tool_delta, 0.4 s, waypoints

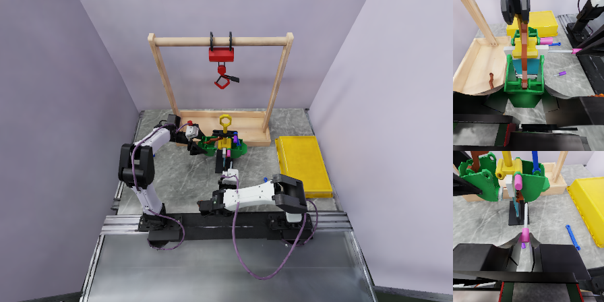R 14 820 350, 11 28 95, 99 0 -12, 16. L -104 798 527, 97 23 -4, -5 5 -100, 70. Camera 968, 0 85 53, 100 0 0

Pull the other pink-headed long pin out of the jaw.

R466552531490498509484 L488505488499501494458
